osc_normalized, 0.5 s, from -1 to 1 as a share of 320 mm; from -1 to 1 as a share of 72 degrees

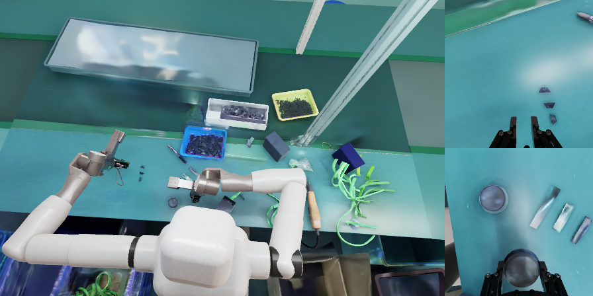R 259 81 83, 5 27 -96, 99 -13 1, 49. L 382 431 103, 33 -9 -94, -28 -96 0, 19. Camera 23 -46 1250, 38 1 -93, 6 -100 1

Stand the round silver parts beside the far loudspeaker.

[-0.096, 0.110, -0.159, -0.050, 0.018, 0.002, -0.03, 0.000, 0.000, 0.000, 0.000, 0.000, 0.000, 0.44]
